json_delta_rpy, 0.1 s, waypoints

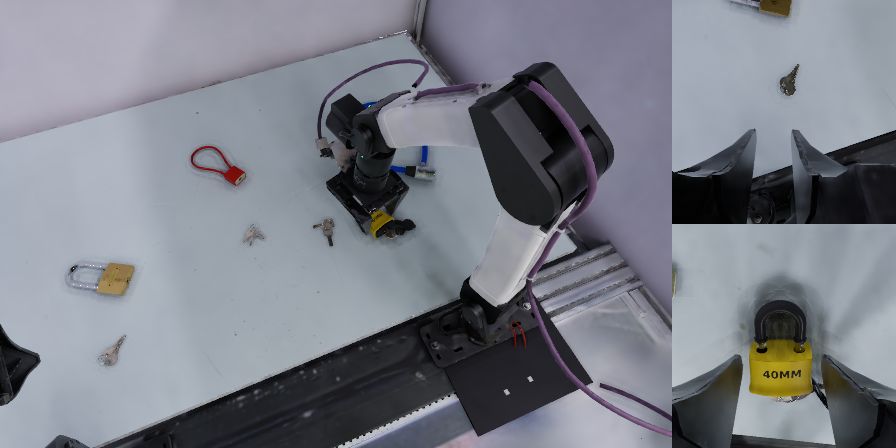R 255 -229 22, 12 3 -99, 30 -95 1, 59. L 151 311 183, 66 -22 -71, -32 -95 0, 25. Camera -111 -10 700, 48 -18 -86, -37 -93 -1

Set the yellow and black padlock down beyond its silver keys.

{"right": {"position": {"x": 0.3, "y": -0.4, "z": 1.3}, "rotation": {"roll": 0.0, "pitch": -0.4, "yaw": 0.0}}, "left": {"position": {"x": -0.3, "y": 0.0, "z": 0.6}, "rotation": {"roll": -0.5, "pitch": 0.0, "yaw": -0.6}, "grip": 0.30}}
